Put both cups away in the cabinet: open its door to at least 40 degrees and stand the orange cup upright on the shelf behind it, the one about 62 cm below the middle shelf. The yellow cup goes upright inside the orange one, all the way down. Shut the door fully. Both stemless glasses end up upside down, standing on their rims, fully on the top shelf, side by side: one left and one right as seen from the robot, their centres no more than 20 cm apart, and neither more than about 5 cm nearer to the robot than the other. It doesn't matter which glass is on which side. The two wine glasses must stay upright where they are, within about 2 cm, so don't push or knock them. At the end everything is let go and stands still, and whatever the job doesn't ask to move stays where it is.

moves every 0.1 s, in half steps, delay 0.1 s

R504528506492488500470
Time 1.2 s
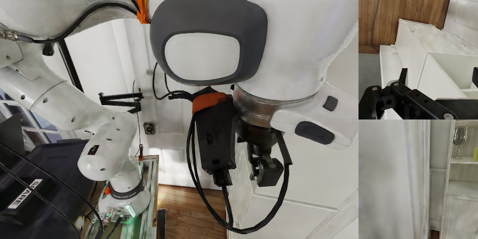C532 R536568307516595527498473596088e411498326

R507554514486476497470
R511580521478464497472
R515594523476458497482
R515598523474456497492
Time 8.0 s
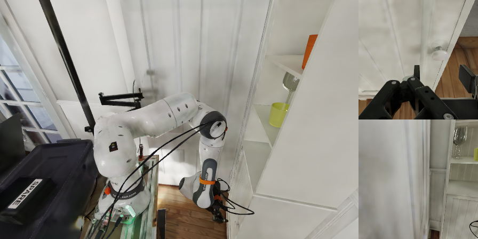C532 R561735352575564482478499403058e518576371

hold
hold
hold
R512518493
R525536487
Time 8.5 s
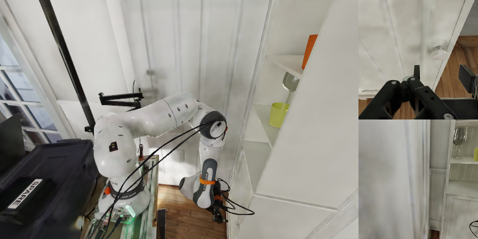C532 R561736352574564482477500403058e518577371

R537550478
R543560472
R543566472
R543566474e501570470
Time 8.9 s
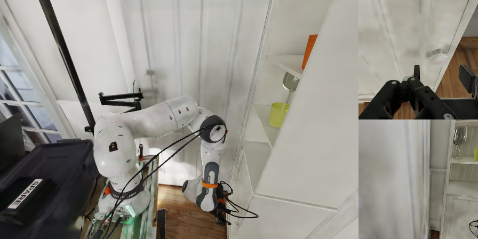C532 R566741349575564482477499403058e518582369

R549556474e501560470
R557544477
R545530486
R529520489
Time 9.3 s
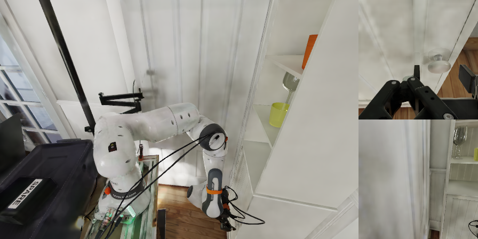C532 R574747346575564482477499403058e517589367

R510514492
R502510494
R498508496
R498508496
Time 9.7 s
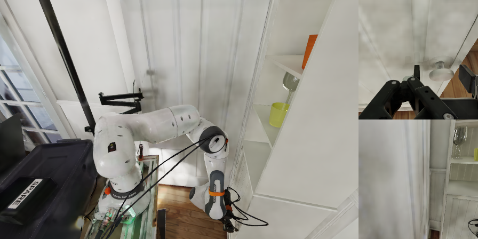C532 R575748345575564482477500403058e518590366

R500506496
R500504498
R500504500500502500460
R500502502500502500460
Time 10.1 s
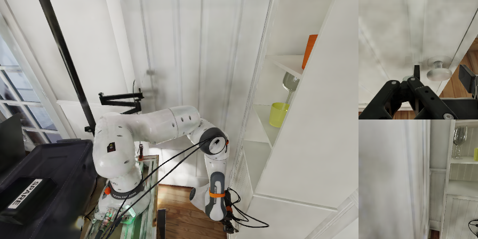C532 R575749344575564482477500403055e518591365

R500500504500500500460
R500500502498500500460
R500498498498500500464
R498498496498500500465
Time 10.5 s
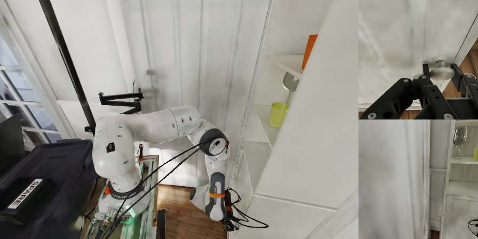C532 R575749345574564483477501403035e518591364

R476492501498508500465
R452484506498516500465e493478528
R425482516498524500490e490474536
R405480524498528498490
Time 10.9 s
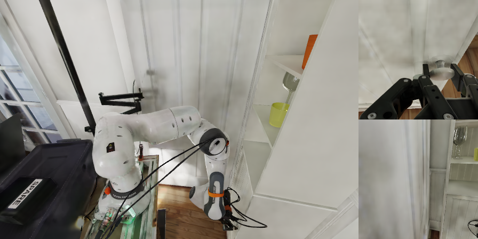C532 R572749346573565478471500404035e518590366

R398482531498530498490
R396486535498530498490
R402490545498528498490
R407494554498528498490
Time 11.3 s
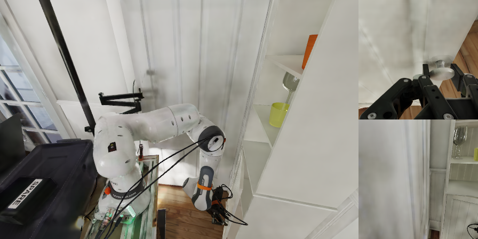C532 R558749351568565466455500411035e516589369

R432494541498518498490
R434494545498516498490
R434494551498516498490
R425494561498518498490
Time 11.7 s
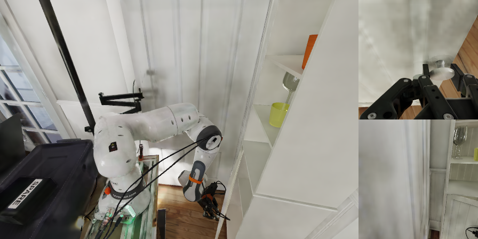C532 R547749358562566457442500418035e515589373

R421494568496520498490
R422494574496518498490
R428494577494516496490
R434494577494514496490
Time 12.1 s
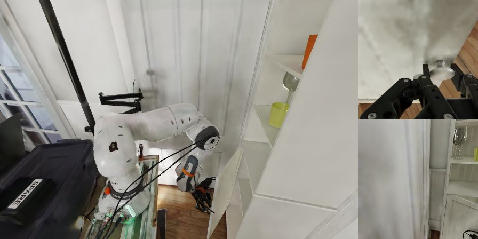C532 R537749367555567450433500426035e513590375

R440494579494512494490e455514560
R444492581494512494490e451516564
R446492586492510494490
R450492592492508496490
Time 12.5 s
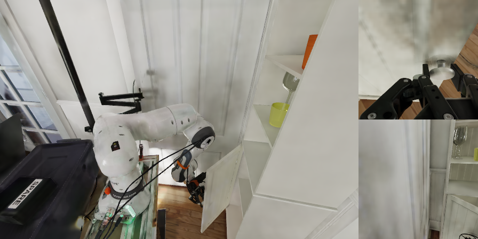C532 R529749378548567444424500435035e509592380

R454492594492506496490
R471492567492502494490e452514552
R477492559492500494490e450514552
R483492553490500494490
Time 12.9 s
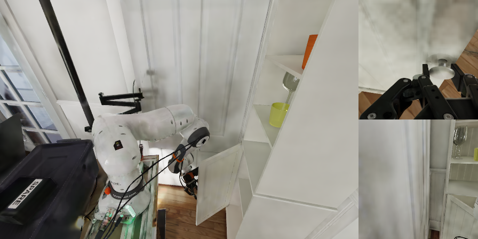C532 R522750390543568441420499441036e504594385

R483492553492500494490
R490492542492498494490
R492492540492496492490e454510542
R494492534492496492490e452508542
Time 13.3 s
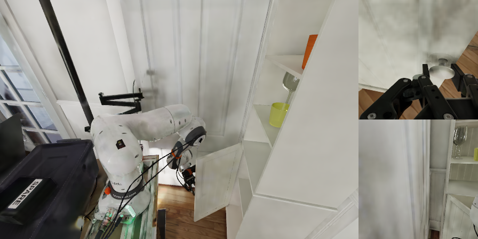C532 R520750396541568439417499444036e501595388

R494492534492494492490
R496492532492492492490
R497492528492492494490
R499492524492494494490
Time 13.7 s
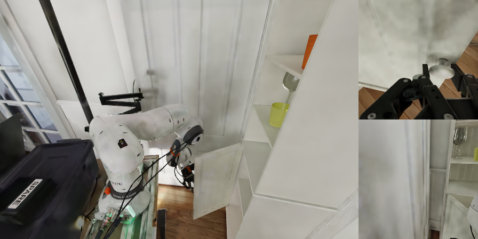C532 R518750400540568438416499445036e498596391

R499492522492494494490e456504536
R499492524492494492490e454504538
R501490518492492492490
R501492514492490494490
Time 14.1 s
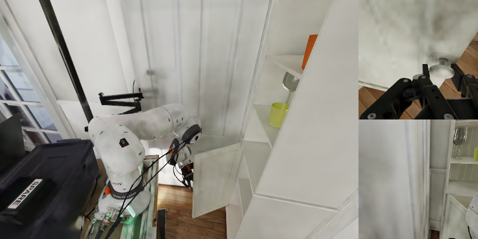C532 R518750402539567437415499447036e497597392

R504492508492490494490
R504492506494490494490
R504492504494490494490
R504492504494490494490
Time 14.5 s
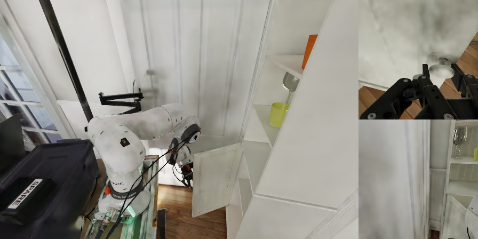C532 R517750403539567437415499447036e495597394

R504492504494492494490
R504492506496494494490
R504492504496496496490
R504492502
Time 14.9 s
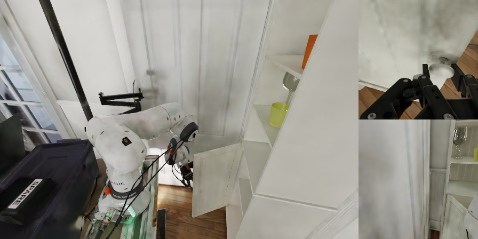C532 R517750403543565437418500443035e493598395

R506492500
R506492498
R506492498
R506492498498502498518
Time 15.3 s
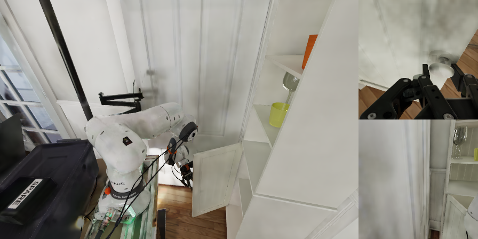C532 R517750403543565437418500443035e492598396

R506492496498502498518
R506492496498502498518
R500496496500502500513
R488474501506498504500
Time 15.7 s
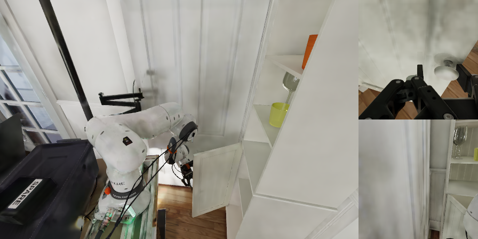C532 R519748404545563436418500443054e492595397

R478446505508492506500e509418518
R476402509508490506500e515372523
R472368509508488506500
R478344509508490504500
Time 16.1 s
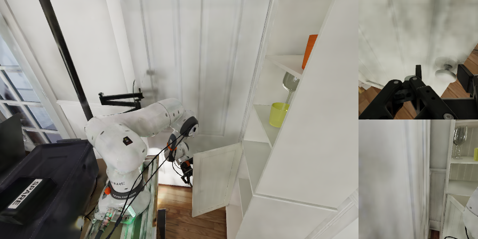C532 R519738408547563439421500439054e493586398

R478336505506492504500
R474332493506494504500
R473332481504494506500
R471332471502496506500
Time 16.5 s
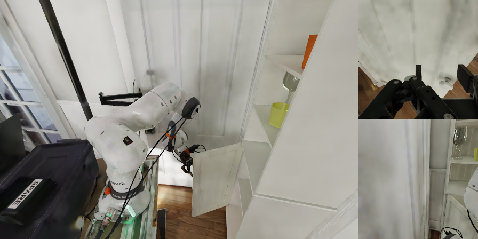C532 R520714413552564443425501434054e493564399

R472332467502496506500e484324457
R474332465502496506500e476328449
R476332467502494506500
R477332469502494506500
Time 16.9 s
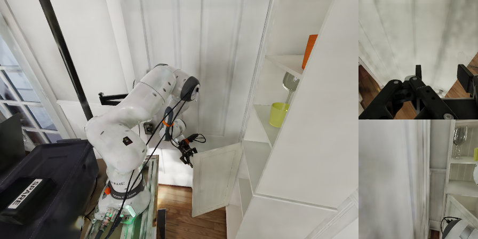C532 R519690412554563445428501431054e490542394

R479332471502494506500
R481332471502494504500
R483334471502494504500
R491336470500492502500
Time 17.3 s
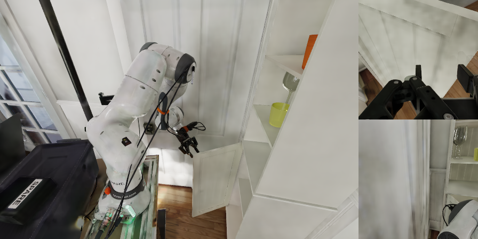C532 R519666412556563446431500428054e483522385

R500338468500490500500
R520344461498488496534
R538350454496486490534
R559362443493484486532
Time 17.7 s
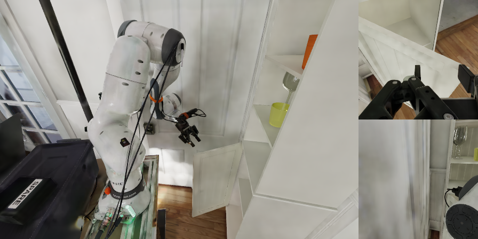C532 R523639409563558448436501423070e472505372

R573374437491482482523
R585382438491480478514
R591388438489478477505
R595390438489478477500
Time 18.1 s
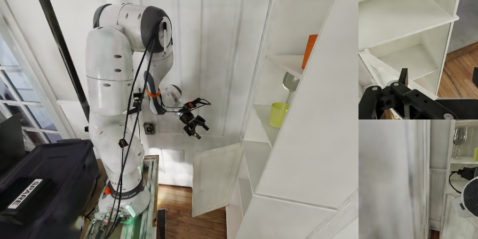C532 R535622403573548451443503418088e464498362

R595388438489476475500
R595388440489476475500
R593390442489476475500
R591392444489476477500
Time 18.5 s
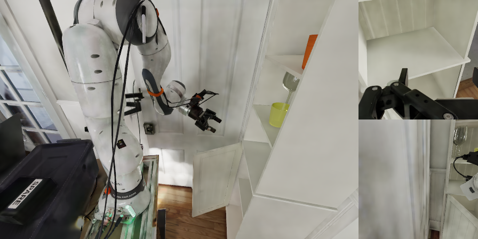C532 R551603395584532455452504412088e457494353

R589396446489476479500
R589400448489474481500
R589404448489474481500
R589404448489474481500
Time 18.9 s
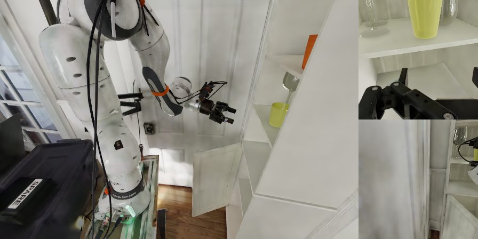C532 R568581387592512464463503407088e451491345

R587408448489474483500
R580418454489476485500
R572428457491478488500
R545462474494484496500
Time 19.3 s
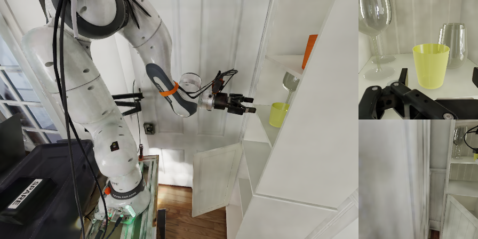C532 R581565380596498472472500404088e447491340

R523492489498488502500
R508514502502490506500
R504524506502492508500
R502526504504492510500
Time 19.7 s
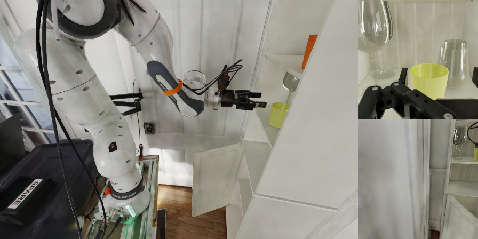C532 R583562379596495474474500404088e446490339

R502528504504492510500
R502522500504494508500
R500514498502496504500
R498508498
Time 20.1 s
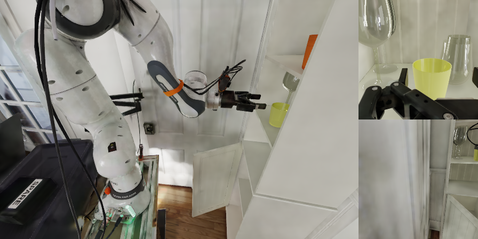C532 R583565379597499476476499403088e446490339

R498504500
R496502500
hold
hold
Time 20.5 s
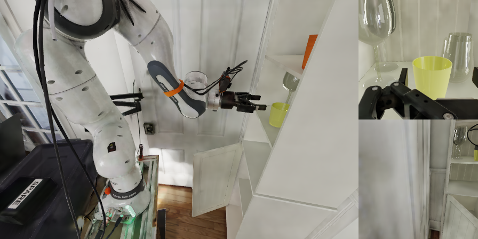C532 R583565379597500477477500403088e445490338

hold
hold
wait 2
R526510501
R552518500
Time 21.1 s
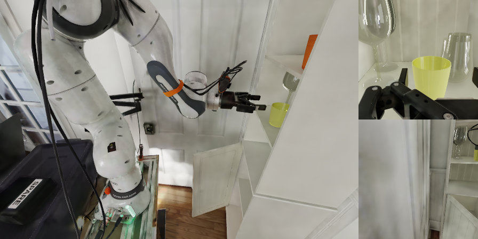C532 R583565379597499477477500403088e447491339

R574524494
R591530490
R596532493
R596532499
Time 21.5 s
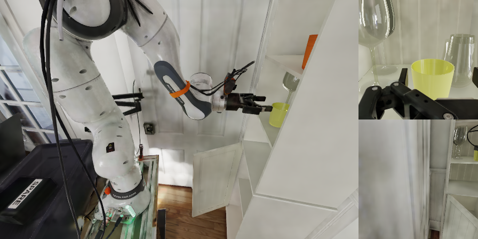C532 R591567377597498478478499403088e451491340

R590522494
R587510486
R567506489
R546506494
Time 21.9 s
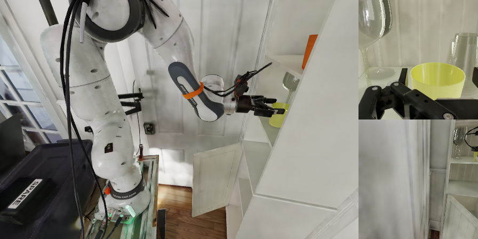C532 R601567374597498477477499403088e458492342

R530510503
R520512509
R518512509
R516510507
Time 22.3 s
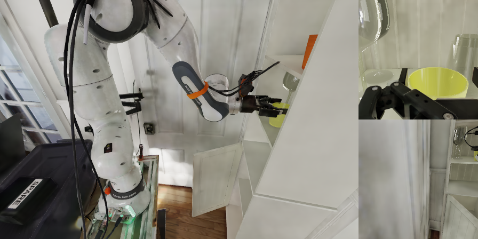C532 R603568374597499477477500403088e461492343

R512508505
R508504502
R502502500500500500460
R500498500500500500460
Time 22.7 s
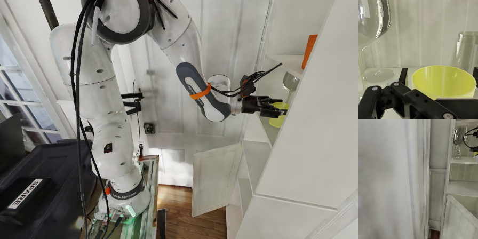C532 R605569374597500477477500403081e463493343

R496496500500500500460
R496496502500500500460
R496496502500500500460
R496496500500500500460
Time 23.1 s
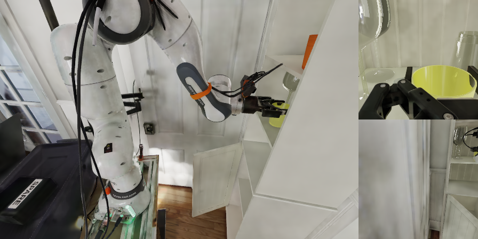C532 R605569375597500477477500403076e463493343

R474478499
R450460500
R428448499500504500490
R410442494500508502490
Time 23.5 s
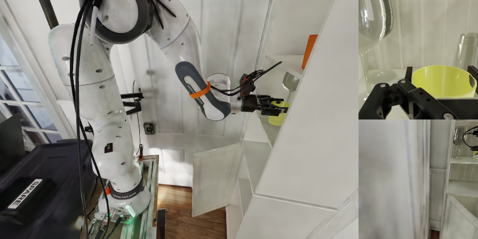C532 R602566376597500477477501403076e459492342

R402442491498508502490
R400444491496510502490
R402446495496510500490
R406448502496510500490
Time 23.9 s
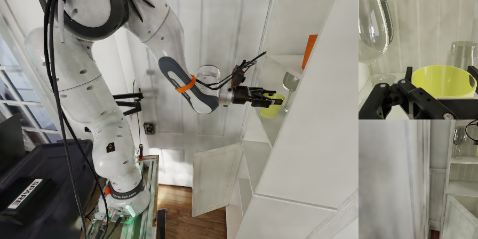C532 R591558377597500474474502403076e448491338

R408446500496512500490
R408444494494512500490
R409422482494516498490
R407402472494518498490
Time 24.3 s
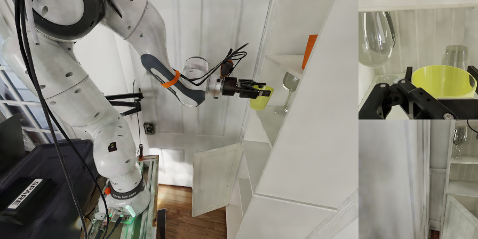C532 R581550380596502472472502404076e437491334

R424380458494520498490
R440366451492520498490
R457360444492520498490
R471358445494522500490
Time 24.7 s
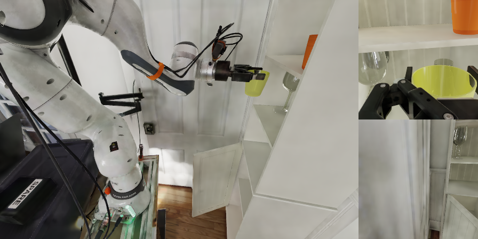C532 R573531377594500465465502406076e425493328

R482372449496520500490
R488386453496520502490
R492430466496516504490
R495468476494512504490
